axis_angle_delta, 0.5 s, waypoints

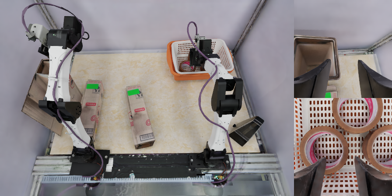R 556 -262 113, 72 6 -69, 8 -100 0, 47. L 364 439 389, 21 92 -32, 95 -11 30, 45. Camera -176 -26 961, 49 5 -87, 5 -100 -3

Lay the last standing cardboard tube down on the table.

right position: 2.3 -0.6 -5.1; rotation: 0.65 -0.48 -0.59 0.8; gripper: 4.0
left position: 0.5 3.5 -5.6; rotation: -0.04 1.00 0.09 17.6; gripper: 3.5
